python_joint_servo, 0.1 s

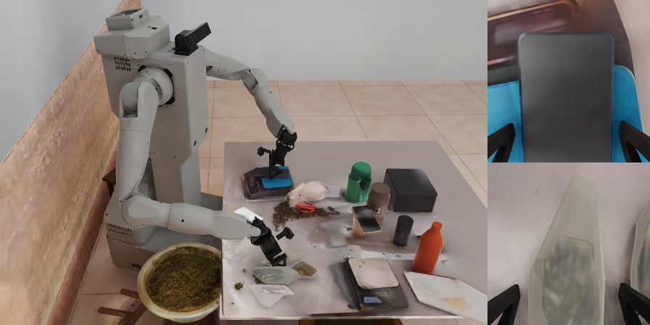R joints -14 -43 28 85 -13 -46 35, 600 -288 25, 35 32 -88, 67 -74 0, 84. L joints 44 53 -73 -102 -17 -29 83, 411 197 75, -33 -10 -94, -28 96 0, 89. Camera 916 -1499 1334, -29 77 -56, 93 36 0
right.servo_j([-0.240, -0.748, 0.494, 1.489, -0.232, -0.796, 0.619])
right.gripper.move(0.084)
left.servo_j([0.765, 0.923, -1.281, -1.782, -0.291, -0.498, 1.456])
left.gripper.move(0.089)

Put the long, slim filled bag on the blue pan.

right.servo_j([-0.244, -0.740, 0.500, 1.478, -0.227, -0.791, 0.616])
left.servo_j([0.764, 0.924, -1.282, -1.781, -0.298, -0.490, 1.443])
